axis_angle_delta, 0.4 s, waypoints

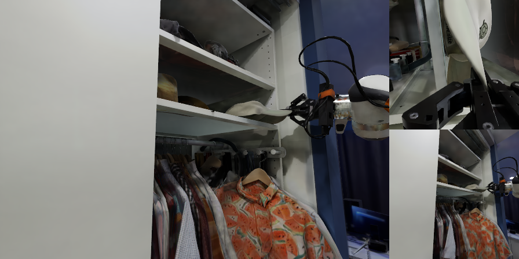R 536 -82 1017, 92 38 9, -5 -11 99, 5. Camera -11 579 821, 89 -43 16, -44 -90 0

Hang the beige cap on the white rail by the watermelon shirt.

position: -2.1 0.0 1.2; rotation: 0.04 0.02 1.00 0.5; gripper: 0.0
